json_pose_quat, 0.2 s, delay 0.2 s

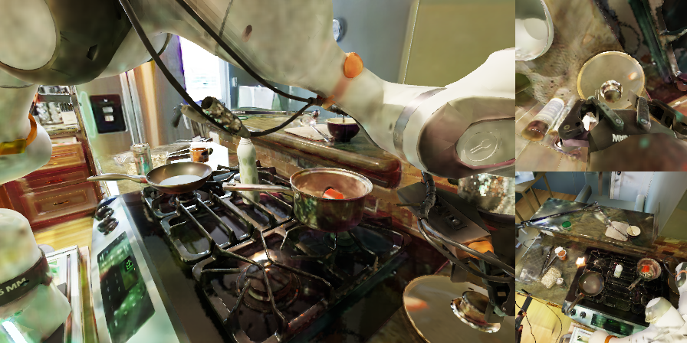R 612 -466 58, 10 -6 -99, 59 80 2, 69. Camera 179 -528 378, 51 78 -36, 83 -55 -1
{"arm": {"position": [0.612, -0.466, 0.058], "rotation": [0.058, 0.312, 0.948, -0.011], "gripper": 0.069}}

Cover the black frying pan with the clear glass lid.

{"arm": {"position": [0.620, -0.473, 0.042], "rotation": [0.068, 0.316, 0.946, -0.022], "gripper": 0.016}}
